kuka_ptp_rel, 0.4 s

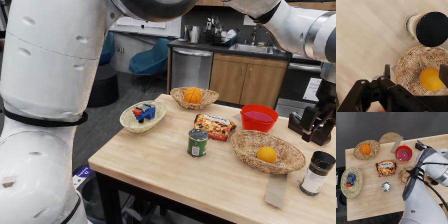R joints -36 21 -2 -93 2 115 -94, 523 -410 147, 0 0 -100, -82 58 0, 72. Camera -99 -320 482, 73 47 -49, 55 -84 2

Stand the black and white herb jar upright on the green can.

PTP_REL {A1 -1.70, A2 -1.25, A3 -0.77, A4 -1.95, A5 0.73, A6 1.26, A7 -3.13}
GRIP(71.9)
